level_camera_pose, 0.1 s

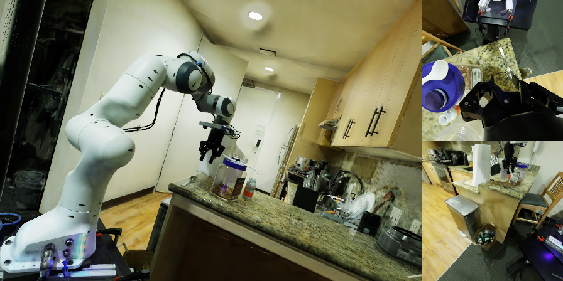R 38 205 1143, -9 95 -30, -80 11 59, 54. Camera 328, 3 9 100, 95 -30 0
R510551536491595470420511559054

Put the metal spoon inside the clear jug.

R506557540491593464409507541054
